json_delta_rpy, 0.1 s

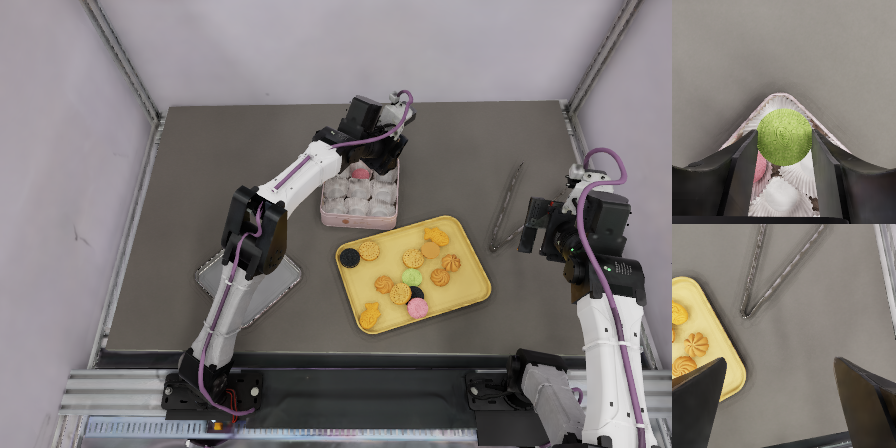R 241 -351 198, 74 -15 -66, -20 -98 0, 87. L 514 -67 94, 48 -59 -65, -78 -63 -1, 43. Camera -159 13 965, 49 4 -87, 1 -100 -4

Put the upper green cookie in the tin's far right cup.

{"left": {"position": {"x": 0.7, "y": -0.4, "z": -4.5}, "rotation": {"roll": -0.1, "pitch": -0.1, "yaw": 0.0}, "grip": 0.00}}
